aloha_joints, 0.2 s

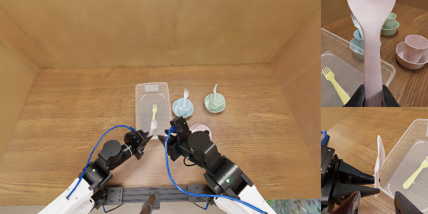R joints 38 45 47 -31 -11 16, 211 -45 267, 56 67 -48, 61 -73 -31, 35. L joints -38 51 22 10 11 4, 231 17 185, 59 -73 -34, -77 -63 1, 17. Camera 67 -33 814, 43 0 -90, -3 -100 -1
[-0.663, 0.897, 0.390, 0.178, 0.186, 0.069, 0.18, 0.661, 0.782, 0.813, -0.535, -0.196, 0.273, 0.37]

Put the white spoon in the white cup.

[-0.659, 0.887, 0.396, 0.179, 0.191, 0.076, 0.00, 0.663, 0.771, 0.810, -0.531, -0.196, 0.277, 0.38]
